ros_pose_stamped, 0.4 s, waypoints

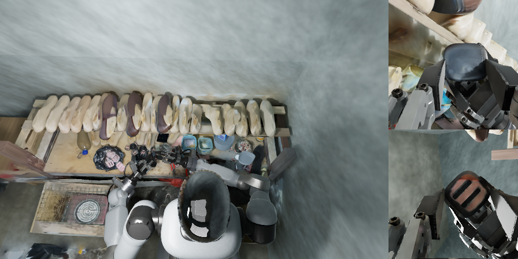R 372 260 231, 8 92 39, -9 39 -92, 50. L 365 271 232, 78 -60 18, -58 -58 57, 43. Camera -82 22 1340, 49 2 -87, 3 -100 0
right_pose: {position: {x: 0.3717, y: 0.2598, z: 0.2308}, orientation: {x: -0.551, y: 0.059, z: 0.014, w: 0.833}}
right_gripper: {position: 0.0496}
left_pose: {position: {x: 0.3646, y: 0.2709, z: 0.2318}, orientation: {x: 0.640, y: -0.009, z: 0.618, w: 0.457}}
left_gripper: {position: 0.0428}

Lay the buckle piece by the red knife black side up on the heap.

right_pose: {position: {x: 0.3704, y: 0.2514, z: 0.2276}, orientation: {x: -0.551, y: 0.057, z: 0.016, w: 0.832}}
right_gripper: {position: 0.0618}
left_pose: {position: {x: 0.3620, y: 0.2753, z: 0.2314}, orientation: {x: 0.641, y: -0.013, z: 0.619, w: 0.453}}
left_gripper: {position: 0.0218}
